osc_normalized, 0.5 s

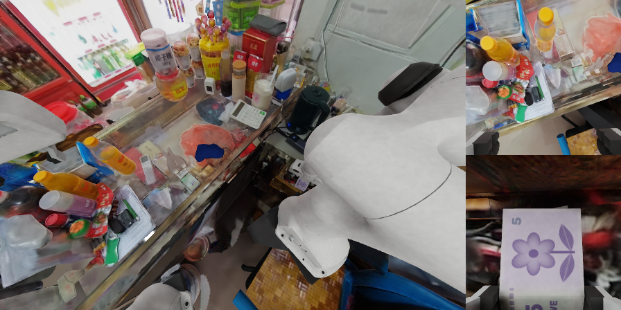R 114 -542 -259, -9 -19 -98, 90 41 -16, 63. L 325 236 361, -2 -1 -100, 1 -100 1, 78. Camera 59 -20 600, 42 -24 -88, -50 -87 0

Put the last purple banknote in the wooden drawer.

[-0.002, -0.002, 0.002, 0.004, -0.002, -0.006, -0.55, 0.000, 0.000, 0.000, 0.000, 0.000, 0.000, -1.00]
